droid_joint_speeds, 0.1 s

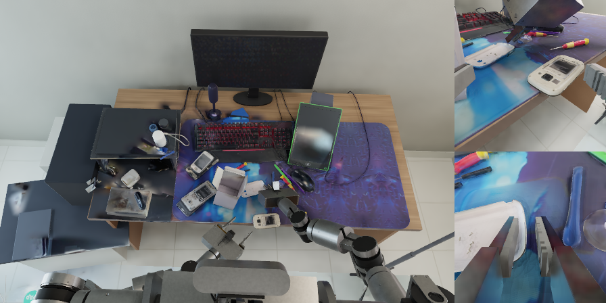R joints 139 -92 -23 37 -12 -21 -54, 552 -121 25, 69 32 -65, 21 -95 -24, 13. L joints -80 -99 156 -72 -82 -28 88, 355 -12 77, 74 -62 -25, -64 -77 0, 78. Camera -44 12 1402, 48 3 -87, 4 -100 -1

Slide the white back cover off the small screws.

[-0.02, 0.00, 0.01, 0.00, -0.03, -0.01, 0.00, 0.84, 0.00, 0.00, 0.00, 0.00, 0.00, 0.00, 0.00, 0.00]
